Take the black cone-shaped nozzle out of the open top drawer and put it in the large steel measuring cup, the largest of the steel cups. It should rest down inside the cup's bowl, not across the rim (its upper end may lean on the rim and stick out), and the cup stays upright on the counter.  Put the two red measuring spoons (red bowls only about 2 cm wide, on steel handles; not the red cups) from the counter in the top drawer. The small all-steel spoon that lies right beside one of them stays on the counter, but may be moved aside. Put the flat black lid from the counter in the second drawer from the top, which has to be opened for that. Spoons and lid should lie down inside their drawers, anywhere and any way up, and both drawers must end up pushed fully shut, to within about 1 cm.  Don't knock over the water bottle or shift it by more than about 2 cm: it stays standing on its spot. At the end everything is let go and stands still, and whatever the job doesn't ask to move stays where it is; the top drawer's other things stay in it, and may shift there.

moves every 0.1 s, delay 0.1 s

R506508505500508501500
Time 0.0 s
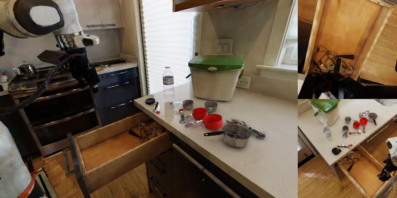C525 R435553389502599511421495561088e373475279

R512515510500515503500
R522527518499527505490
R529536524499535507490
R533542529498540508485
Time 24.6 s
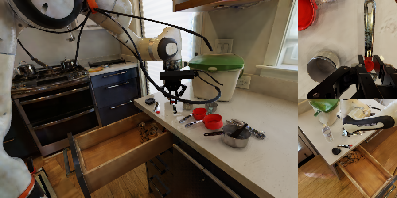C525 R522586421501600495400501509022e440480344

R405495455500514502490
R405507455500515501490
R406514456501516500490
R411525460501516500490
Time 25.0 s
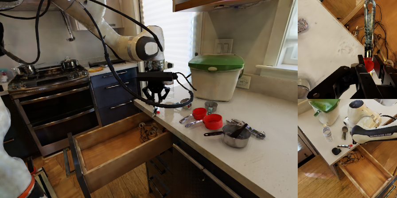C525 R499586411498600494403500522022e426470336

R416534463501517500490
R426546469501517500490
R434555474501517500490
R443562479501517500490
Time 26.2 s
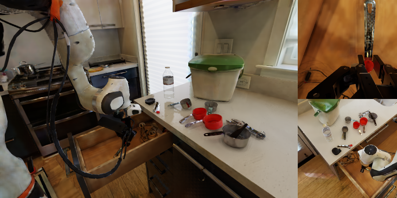C525 R460632397497600497415499553022e428473343

R501509501
R501502501
hold
hold
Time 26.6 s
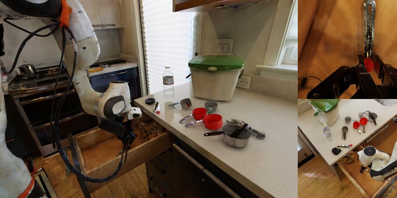C525 R460634398497600497415499553022e430475345

hold
hold
hold
hold
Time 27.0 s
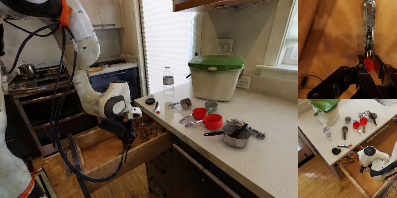C525 R460634398497600497415499553022e430475345

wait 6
R500499499499500500518
R500499499499500500518
R500499500499500500518
R501499500500500500510
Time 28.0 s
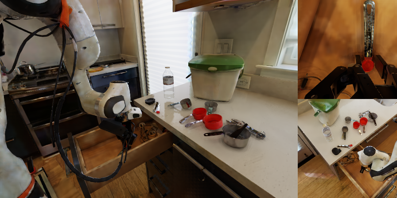C525 R460635398497600496415499553035e430475345

hold
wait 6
R500486500
R500471500
R504449501
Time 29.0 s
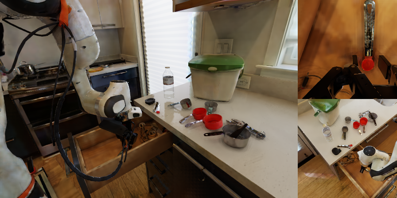C525 R460632398497600495415500553040e427473343

R506432503
R515423505502497498491
R521420507503494496491
R529424508504492495493
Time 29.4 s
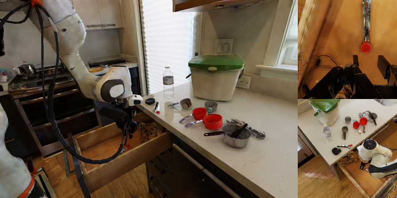C525 R465612400499600496415502553031e417467334

R533430510504491495500
R540437513505491495490
R546444516505491496490
R554454520505491496493
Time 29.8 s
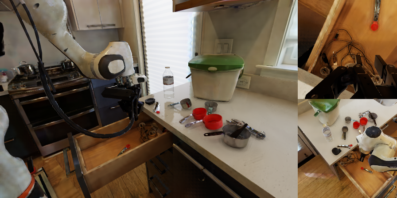C525 R475593402506600499412506547025e408464327

R561462523504491496500
R568474527504490496492
R573485529503490496491
R578498532503490497492
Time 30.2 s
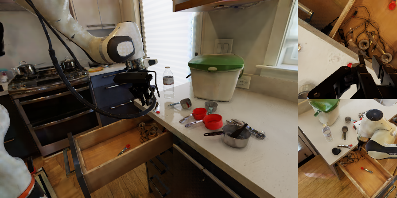C525 R494577409514599505409511540012e411464327

R581506533502490497500
R583511535502490497491
R584512536503490496491
R579513536503491496493
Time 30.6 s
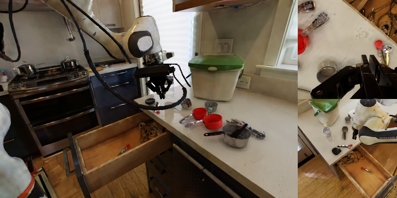C525 R513575415517598508407514534007e421468332

R575512534503491496500
R561512530503492497500
R550512526502493497500
R533511519502495498497
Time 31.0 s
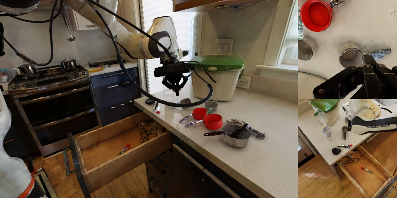C525 R532576422521597512406517529003e434474338

R521511514501496499514
R512510510501497500500
R509509507500497500500
R507509506500497500490
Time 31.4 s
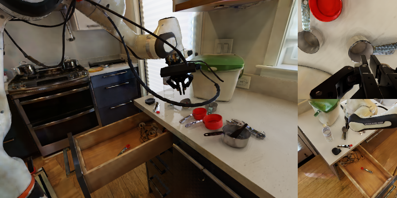C525 R536576425522597513406517528017e438477340

R506510505500497500486
R505510505500498501490
R504507504
R503504503
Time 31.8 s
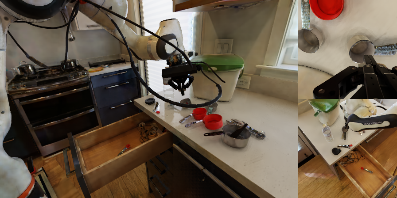C525 R537578425521597513405517526003e439478341

R501500502
R499498501
R498497500
R498498500
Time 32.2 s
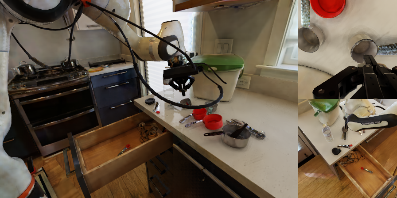C525 R538579426521597513405517526004e440479342

R498499499
R498499499
R498499498
R498499498
R498499498
R498499499
R498499499
R498499499
R498499499
R498499499
R498500499
R498500499
R498501499
R498501499
hold
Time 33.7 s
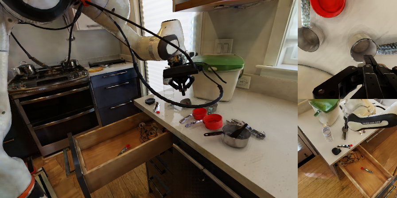C525 R538578426521597513405517526004e440479342

hold
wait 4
R502507502
R504514503
R507525505
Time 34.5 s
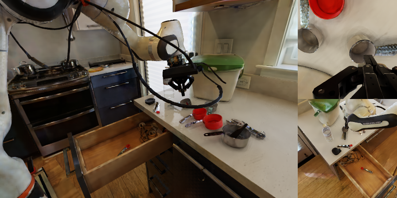C525 R537579425520597513405517525004e440479342

R511534508
R516540510
R519543510
R522531507
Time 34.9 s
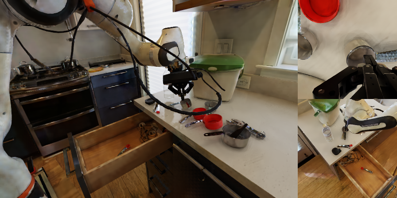C525 R537586426519597513405515526004e442481343

R526519505
R527507504500499497497
R527502504500499497497
R523501503500499497497
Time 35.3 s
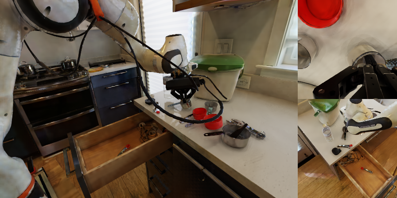C525 R541592426519597513405515527002e446484344

R520503503
R517505503
R514506504
R513506504499498498514
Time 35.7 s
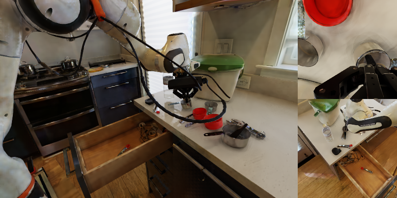C525 R543591425520597514405516527000e447484344

R512506504
R512505504
R511505503499498499491
R509504503499499499489
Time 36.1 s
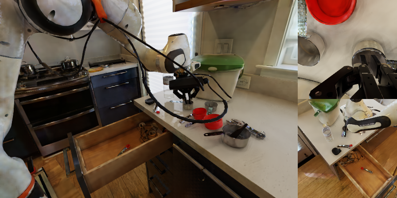C525 R544591426520597514405516527013e447485345

R505503502499499499492
R501501501
R499499501
R498498500
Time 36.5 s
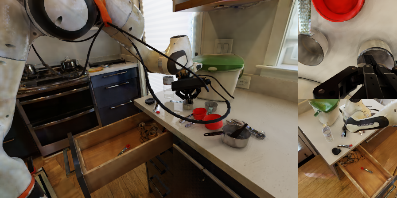C525 R547593427521597514405517525003e449487346

R498498499
R498498498
R498499498
R498499498
R498499498
R497499498
R497499498
R497499498
R497499498
R497499498
R497499498
R497499498
R498499499
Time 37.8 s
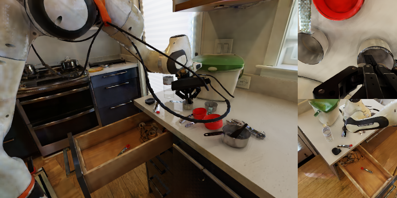C525 R546592427521597513405518525003e449487346

hold
hold
hold
hold
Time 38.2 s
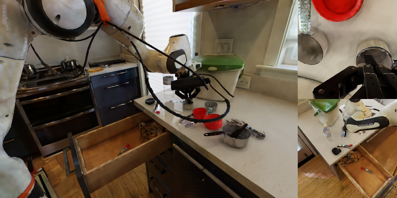C525 R546592426521597513405518525003e448486345

R498487501
R495473501
R483458498498493503514
R472449496495485506509
R452462494494478508515
R437479493494474509506
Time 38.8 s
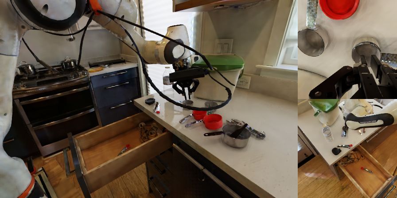C525 R541582425518598510403516518015e444482343

R427497490494472509516
R421508487493471510509
R425509486494473509516
R432507487495475508509
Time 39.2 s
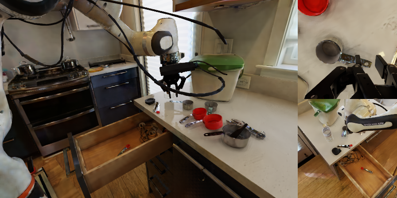C525 R518580421506600503401507487032e435475339

R447503489497480507508
R458501492498484506500
R475499496500489504500
R487499500501493502500
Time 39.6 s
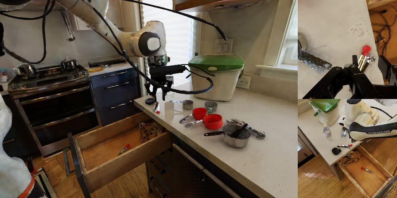C525 R505581418501600498404501472040e429471337

R495499502502496502500
R498499504503497502500
R499498505503497502500
R499498505503498502500
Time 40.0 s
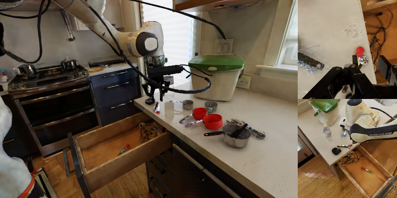C525 R503581417501600497405500469040e427471337

R500498505503498501500
R501498504
R501498504
R502499503
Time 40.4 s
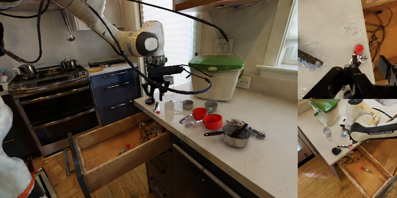C525 R502581417499600499405499467040e428471336

R502500503
R502500502
R502501502
R502501502
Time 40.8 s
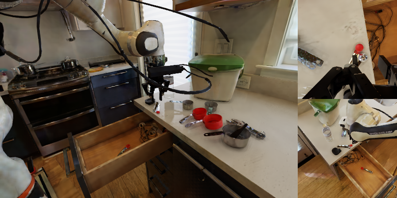C525 R503580418499600499406499467040e427471336

hold
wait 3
R501512501
R502523501
R503534501
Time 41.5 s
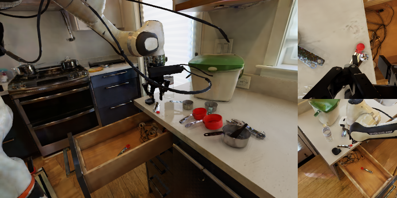C525 R503581418500600500406500467040e428471336

R502540500
R502539499
R503536498
R503528496
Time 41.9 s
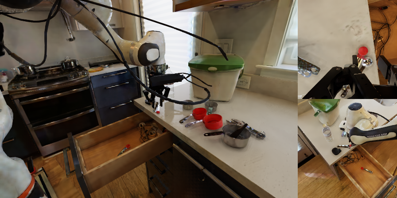C525 R503592419498600502406499467040e432473338

R502521494497500498500
R502513494497500498500
R502507495497500498500
R502504496498501497500
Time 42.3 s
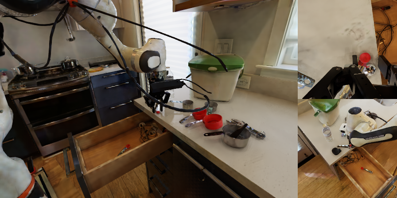C525 R502597419497600501406498467040e434475340

R502503496498501497500
R502503496497500497500
R502503495497500498500
R501502497498501498500
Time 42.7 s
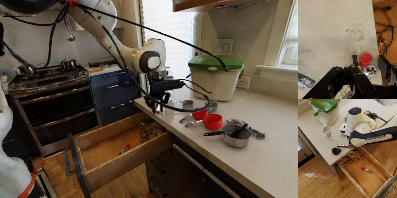C525 R503597419498600501406499467040e434475340

R500502498
hold
hold
hold
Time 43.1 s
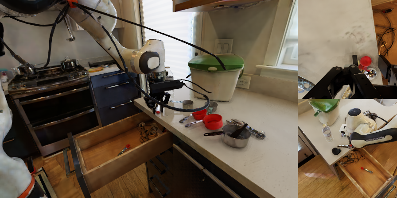C525 R503598418500600499405499468040e434475340

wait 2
R500499502
R499500504
R498500505
R498500505
R499500504
